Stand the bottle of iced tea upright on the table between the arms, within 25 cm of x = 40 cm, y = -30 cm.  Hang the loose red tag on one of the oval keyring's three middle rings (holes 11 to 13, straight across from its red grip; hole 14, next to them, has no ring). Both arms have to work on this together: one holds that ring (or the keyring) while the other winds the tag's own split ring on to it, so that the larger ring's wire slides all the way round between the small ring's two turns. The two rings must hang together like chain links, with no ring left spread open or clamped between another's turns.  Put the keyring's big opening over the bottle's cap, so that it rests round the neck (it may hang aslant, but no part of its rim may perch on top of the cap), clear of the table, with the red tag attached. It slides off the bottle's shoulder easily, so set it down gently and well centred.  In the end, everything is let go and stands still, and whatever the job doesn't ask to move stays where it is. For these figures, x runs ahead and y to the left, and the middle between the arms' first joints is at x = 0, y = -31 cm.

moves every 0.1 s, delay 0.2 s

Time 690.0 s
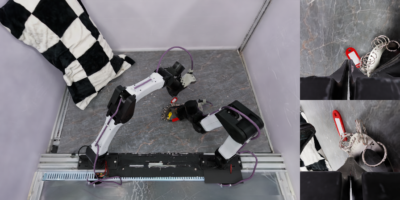C561 R522737369464558573524582447000 L529728384548586517533500406000

R503510493497499497500 L492528489490499504500
R503510493497499496500 L492526489491500505500
R503510493497499497500 L493521491493500504500
R503510493496499497500 L496511494496500503500
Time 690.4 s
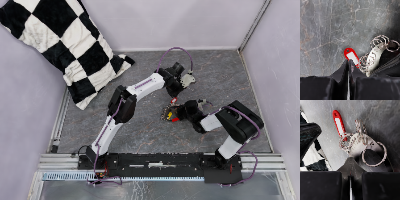C561 R522737369464558573524582447000 L529731383548587514533497406000

R503510493496499497500 L499501497
R503510493497499497500 L500497499
R503510493497499497500 L501497500
R503510493497499497500 L501497501
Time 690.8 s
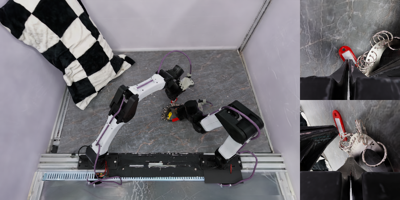C561 R522737369464558573524582447000 L527736381544589509534492406000

R503510493497499496500 L501497501
R503510493496499497500 L501497501
R503510493496499497500 L501497501
R503510493497499497500 L501497501
R503510493497499497500 L501497501
R503510493496499497500 L501497501
R503510493497499497500 L501501500
R503510493497499497500 L500503500
R503510493497499497500 L500507500
R503510493497499497500 L500509499
R503510493496499497500 L501511500
R503510493496499497500 L501511500
R503510493496499496500 L501510501
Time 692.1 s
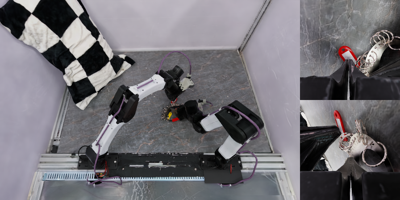C561 R522737369464558573524582447000 L527737381544589508534492406000

R503510493497499497500 L500510501
R503510493497499497500 L500510501
R503510493497499497500 L500510500
R503510493497499497500 L500510500
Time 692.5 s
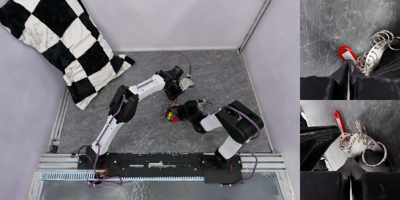C561 R522737369464558573524582447000 L527737381545589509534492406000

R503510493497499497500 L500510500
R503510493496499497500 L500510500
R503510493497499497500 L500510500
R503510493497499497500 L499510500
R503510493496499497500 L498510500
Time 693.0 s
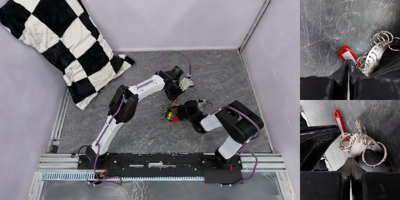C561 R522737369464558573524582447000 L527737381546588509533493406000

R503510493497499497500 L498510500
R503510493497499497500 L498510500
R503510493497499497500 L498510500
R503510493497499496500 L494509501500500501500
R503510493496499497500 L491509502500500500500
R503510493497499497500 L489508501
R503510493497499497500 L487508501499500500500
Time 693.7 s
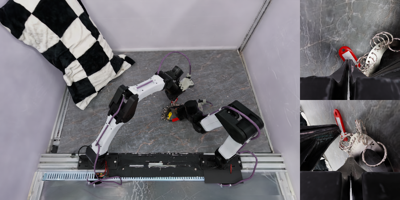C561 R522737369464558573524582447000 L527737381547588510533493406000

R503510493496499497500 L485507502499500500500
R503510493497499497500 L482507502
R503510493497499497500 L482507502
R503510493497499497500 L482507502500499504500
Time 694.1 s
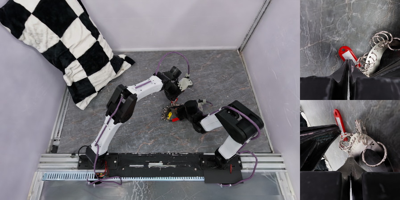C561 R522737369464558573524582447000 L527737381551586510533492406000

R503510493496499497500 L482507502500499505500
R503510493496499497500 L482507502500499506500
R503510493497499497500 L483507502499499506500
R503510493497499497500 L483507502499499507500
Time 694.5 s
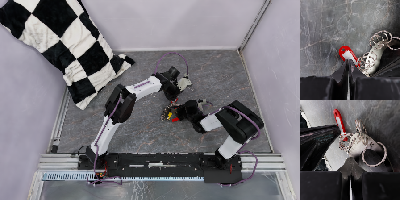C561 R522737369464558573524582447000 L527737381553584511532491406000

R503510493497499497500 L483507501499499506500
R503510493496499497500 L484507501499499506500
R503510493497499497500 L487507500498499506500
R503510493497499497500 L489507499498499505500
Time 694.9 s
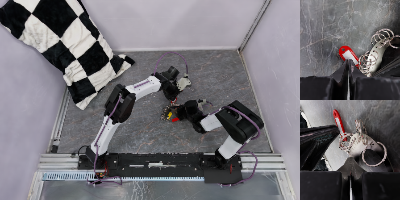C561 R522737369464558573524582447000 L526737382553584511532492406000

R503510493497499497500 L492506498499499504500
R503510493497499497500 L494506497499499504500
R503510493496499497500 L496506497499499503500
R503510493496499497500 L496506497499499503500
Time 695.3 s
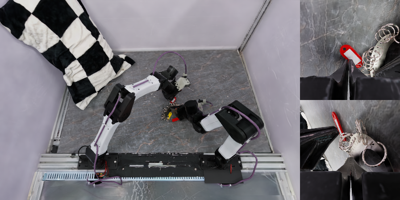C561 R522737369464558573524582447000 L524737382551585511533492406000

R503510493497499497500 L500503497
R503510493497499497500 L501503496
R503510493497499497500 L501503496
R503510493497499497500 L501503496
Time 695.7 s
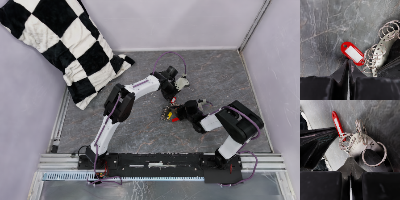C561 R522737369464558573524582447000 L523738382549586511534494406000

R503510493496499497500 L501503496
R503510493496499497500 L501503496
R503510493497499497500 L501503496
R503510493497499497500 L501503496
R503510493496499497500 L501503497
R503510493497499497500 L501503496
R503510493497499497500 L501501497498500501531
R503510493497499497500 L501499497498499501531
R503510493496499497500 L501494500499499501526
R504510494497500496500 L504491499498499500500
R504510494497500496500 L507487500497496500500
R504510494497500496500 L510484502498493499500
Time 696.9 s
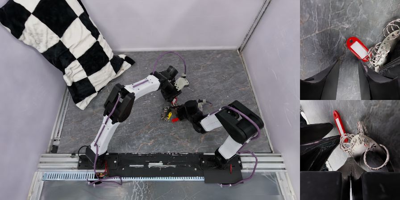C561 R522737369464558573524582447000 L521738382546588512535495406030

R504510494497500496500 L515483505498487498500
R504510494497500496500 L517482507499482498500
R504510494497500496500 L521480509500478497500
R504510494497500496500 L523479509501476497500
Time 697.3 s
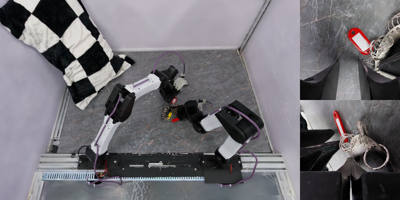C561 R522737369464558573524582447000 L518738382538592511543493410030

R504510494497500496500 L524479508502475496500
R504510494497500496500 L525479509502475496500
R504510494497500496500 L525480510502474496500
R504510494497500496500 L526481510502474496500
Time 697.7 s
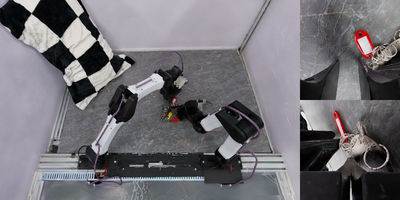C561 R522737369464558573524582447000 L518738381527595516563495422030

R504510494497500496500 L526483509502474496500
R504510494497500496500 L526483506502474496500
R504510494497500496500 L526483505502478494500
R504510494497500496500 L525484503502482493500
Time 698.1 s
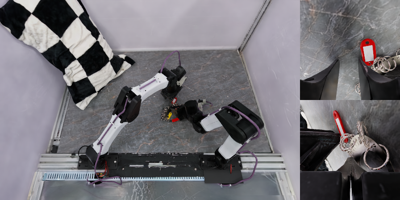C561 R522737369464558573524582447000 L518738383515597520580500440030

R504510494497500496500 L523484502502488492500
R504510494497500496500 L523484502503493491500
R504510494497500496500 L523484502503497491500
R504510494497500496500 L524484502504499490500
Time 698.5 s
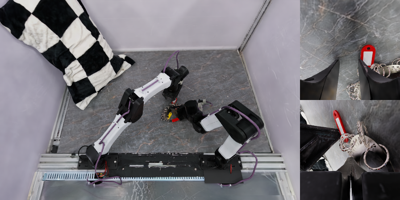C561 R522737369464558573524582447000 L519738383508597522589503454030

R504510494497500496500 L524484503504500490500
R504510494497500496500 L524484503504501490500
R504510494497500496500 L524484503504501490500
R504510494497500496500 L522485504504501491500
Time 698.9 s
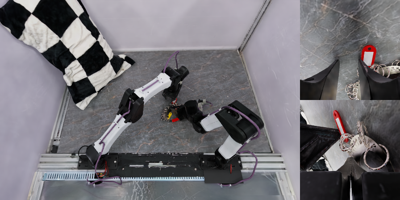C561 R522737369464558573524582447000 L519738383507597522590504457030

R504510494497500496500 L519487504503501492500
R504510494497500496500 L514491505502501493500
R504510494497500496500 L508495503501501496500
R504510494497500496500 L498501504
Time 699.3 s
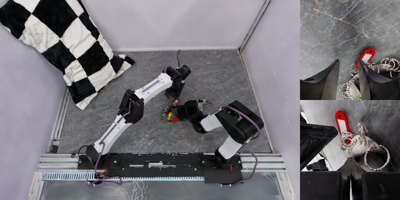C561 R522737369464558573524582447000 L524735383513596525590499456030

R504510494497500496500 L493502505
R504510494497500496500 L493502504
R504510494497500496500 L493502503
R504510494497500496500 L494502503
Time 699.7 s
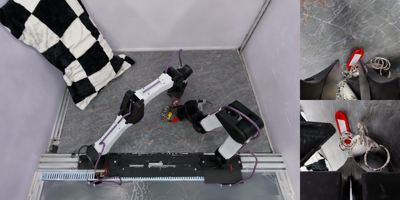C561 R522737369464558573524582447000 L527734383517595525589496455030

R504510494497500496500 L494502503
R504510494497500496500 L495502502
R504510494497500496500 L496502501
R504510494497500496500 L497502499
R504510494497500496500 L498502499
R504510494497500496500 L498502499
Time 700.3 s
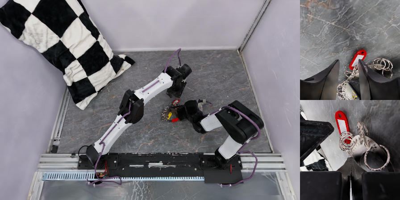C561 R522737369464558573524582447000 L526734384516595525590496456030

R504510494497500496500 L498501499
R504510494497500496500 L498501499
R504510494497500496500 L498502498
R504510494497500496500 L499501498
R504510494497500496500 L499501498
R504510494497500496500 L499501498
R504510494497500496500 L499501498
R504510494497500496500
R504510494497500496500
R504510494497500496500
R504510494497500496500
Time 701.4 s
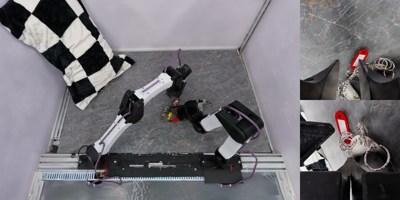C561 R522737369464558573524582447000 L526735383515596525590497456030

R504510494497500496500
R504510494497500496500
R504510494497500496500 L502498501
R504510494497500496500 L501498501
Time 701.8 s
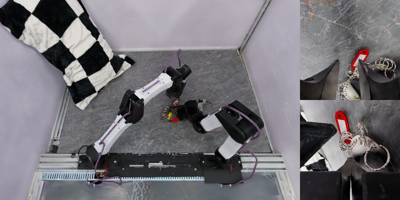C561 R522737369464558573524582447000 L525735383515596524590497456030

R504510494497500496500 L501498501
R504510494497500496500 L504497501501503499500
R504510494497500496500 L506496501501506498500
R504510494497500496500 L510495501501511497500
R504510494497500496500 L513495501501515496500
R504510494497500496500 L515496498502519495500
R504510494497500496500 L514500495501520496500
R504510494497500496500 L512503493500516497500
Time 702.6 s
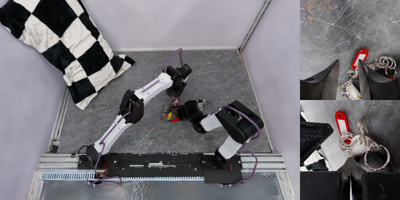C561 R522737369464558573524582447000 L526734384517595525586498448030

R504510494497500496500 L514497493501516495500
R504510494497500496500 L517494493502516493500
R504510494497500496500 L516494492502515494500
R504510494497500496500 L515489490501514494500
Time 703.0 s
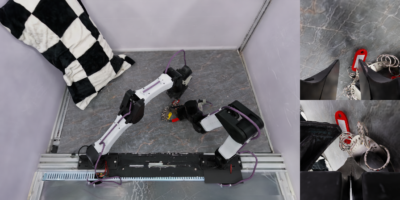C561 R522737369464558573524582447000 L527737383520596522577499437030

R504510494497500496500 L515490489500514494500
R504510494497500496500 L514490488499511494500
R504510494497500496500 L513490488499508494500
R504510494497500496500 L512490488498506495500
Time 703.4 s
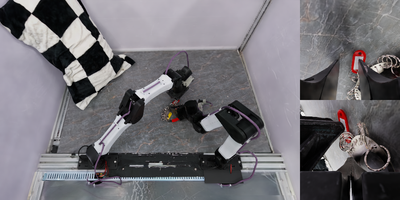C561 R522737369464558573524582447000 L528738383523595522570499429030

R504510494497500496500 L512490489498504495500
R504510494497500496500 L512490489498504495500
R504510494497500496500 L512490489498504495500
R504510494497500496500 L511490489498503495500
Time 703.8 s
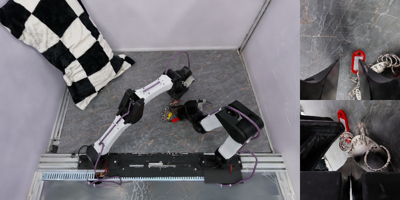C561 R522737369464558573524582447000 L528737383524595522568500427030

R504510494497500496500 L508491490498502497500
R504510494497500496500 L503491497
R504510494497500496500 L498491506
R504510494497500496500 L498492506
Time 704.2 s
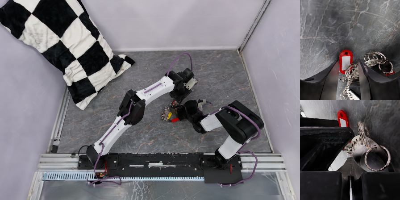C561 R522737369464558573524582447000 L531737379528594518565495424030

R504510494497500496500 L498493506
R504510494497500496500 L498495506
R504510494497500496500 L499497505
R504510494497500496500 L499498505
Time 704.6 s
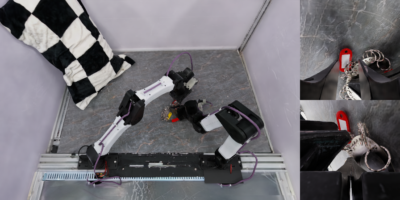C561 R522737369464558573524582447000 L531736378529594517564495424031

R504510494497500496500 L499499505
R504510494497500496500 L499499504
R504510494497500496500 L498500504
R504510494497500496500 L498502503
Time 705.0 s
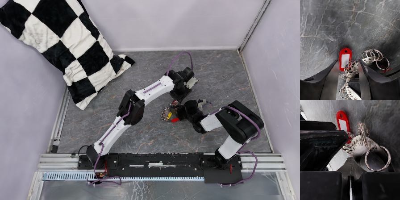C561 R522737369464558573524582447000 L532735379529594518565494424031

R504510494497500496500 L497502502
R504510494497500496500 L498502502
R504510494497500496500 L499502501
R504510494497500496500 L500502500
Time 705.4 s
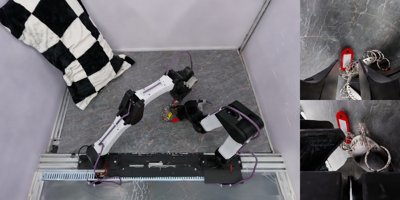C561 R522737369464558573524582447000 L532735380529594519565495424031

R504510494497500496500 L500502499
R504510494497500496500 L500502499
R504510494497500496500 L500502499
R504510494497500496500 L500502499
R504510494497500496500 L500502499
R504510494497500496500
R504510494497500496500
R504510494497500496500
R504510494497500496500 L500505499
R504510494497500496500 L499508499
R504510494497500496500 L499511499500501499500
R504510494497500496500 L500512499
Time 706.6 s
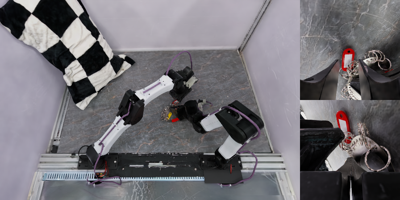C561 R522737369464558573524582447000 L531735380529594519565496425031

R504510494497500496500 L502508501502501497500
R504510494497500496500 L503505502502501497500
R504510494497500496500 L503505502502501497500
R504510494497500496500 L503505502
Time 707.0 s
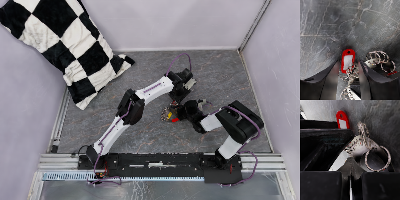C561 R522737369464558573524582447000 L530738379528594519566495425031

R504510494497500496500 L502505502
R504510494497500496500 L501505501
R504510494497500496500 L501505501
R504510494497500496500 L501505501
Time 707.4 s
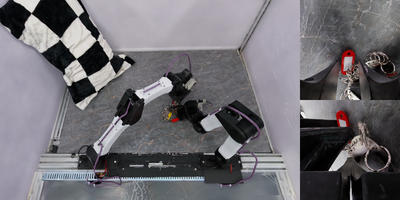C561 R522737369464558573524582447000 L531738379530593520566495425031

R504510494497500496500 L501505501
R504510494497500496500 L501505500
R504510494497500496500 L500505500
R504510494497500496500 L499505499
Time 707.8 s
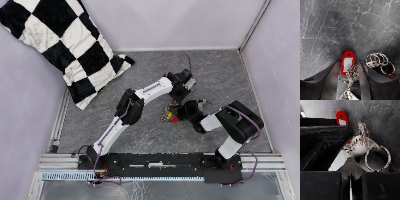C561 R522737369464558573524582447000 L531738379531593521565495425031

R504510494497500496500 L499505498
R504510494497500496500 L498505498
R504510494497500496500 L498505499
R504510494497500496500 L498505499498500501494
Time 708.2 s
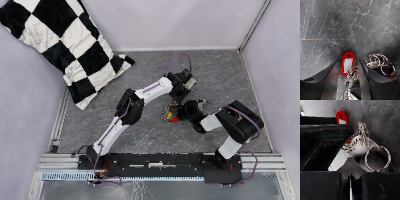C561 R522737369464558573524582447000 L531738380531593521565495424031

R504510494497500496500 L499504499499500501494
R504510494497500496500 L499504498499499501488
R504510494497500496500 L499504498499500502488
R504510494497500496500 L499504497499500502488
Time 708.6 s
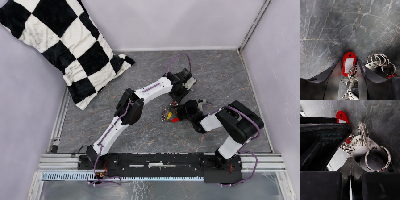C561 R522737369464558573524582447000 L531738380531593521565495424024

R504510494497500496500 L500504497499500502489
R504510494497500496500 L500504497499500502494
R504510494497500496500 L500504497499500501494
R504510494497500496500 L499503498499499501494
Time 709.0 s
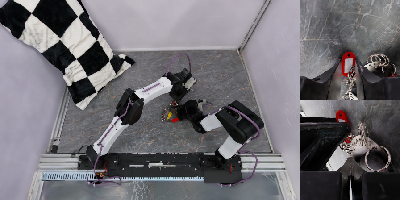C561 R522737369464558573524582447000 L531738380531593521565495424020

R504510494497500496500 L498503499499499501504
R504510494497500496500 L499503499
R504510494497500496500 L499503499
R504510494497500496500 L499503499
R504510494497500496500 L498503499
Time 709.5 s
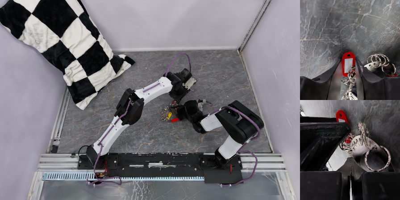C561 R522737369464558573524582447000 L531738380531593521565495424020

R504510494497500496500 L498503499
R504510494497500496500 L498503499
R504510494497500496500 L499503499
R504510494497500496500 L499503499
R504510494497500496500 L498503499
R504510494497500496500 L498503499
R504510494497500496500 L499503499
R504510494497500496500 L498502500
R504510494497500496500 L497502501500498501500
R504510494497500496500 L495500503500496501500
R504510494497500496500 L495499504499495501500
R504510494497500496500 L493498505500493501500
R504510494497500496500 L492497507500491501500
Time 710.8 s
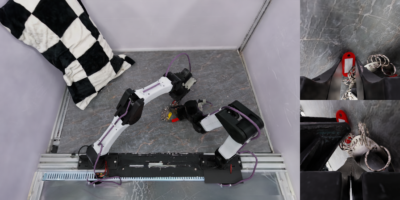C561 R522737369464558573524582447000 L531738380531593521566495425020

R504510494497500496500 L490497509500488501500
R504510494497500496500 L488497510501485500500
R504510494497500496500 L486496511501483500500
R504510494497500496500 L484496512502482500500
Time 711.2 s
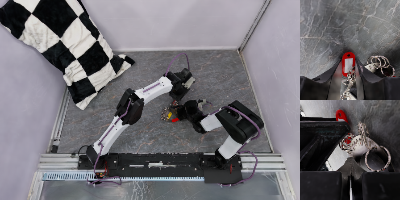C561 R522737369464558573524582447000 L531738380530593522571494430020

R504510494497500496500 L484496513502483501500
R504510494497500496500 L484496513502485501500
R504510494497500496500 L485496512503489502500
R504510494497500496500 L486496510503492502500
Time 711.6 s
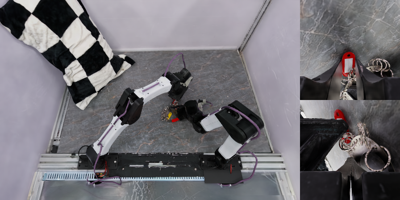C561 R522737369464558573524582447000 L530738381528593525580492440020

R504510494497500496500 L486497510503495503500
R504510494497500496500 L487497510503496503500
R504510494497500496500 L487496509503497503500
R504510494497500496500 L487496509503497503500
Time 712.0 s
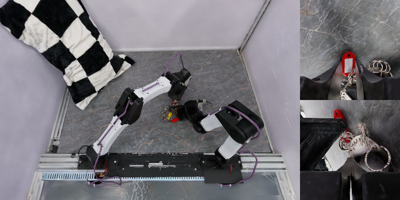C561 R522737369464558573524582447000 L530738382527593526583492444020

R504510494497500496500 L487497509503497503500
R504510494497500496500 L487497509503498503500
R504510494497500496500 L487497509503498503500
R504510494497500496500 L487497509503498503500
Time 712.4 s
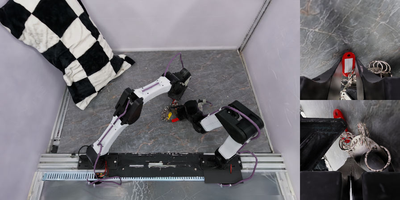C561 R522737369464558573524582447000 L530738382527593527583492445020

R504510494497500496500 L487497509503498503500
R504510494497500496500 L487497509503498503500
R504510494497500496500 L487496509503498503500
R504510494497500496500 L487495509504498502500
R504510494497500496500 L487493509505498501500
R504510494497500496500 L487492509506497501500
R504510494497500496500 L488490509507497500500
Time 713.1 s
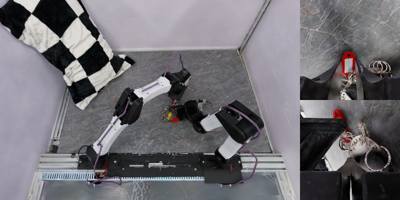C561 R522737369464558573524582447000 L530738382527592527583492445020

R504510494497500496500 L489490509506498501500
R504510494497500496500 L490490508505498501500
R504510494497500496500 L491490508504499501500
R504510494497500496500 L491490508503499501500
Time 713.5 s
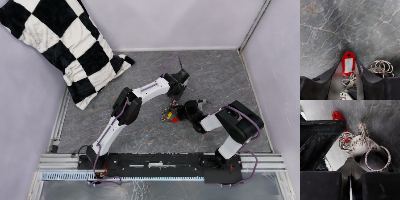C561 R522737369464558573524582447000 L529738382528591530584492446020

R504510494497500496500 L491491508503499501500
R504510494497500496500 L491490508503499501500
R504510494497500496500 L492491507503499501500
R504510494497500496500 L495491505
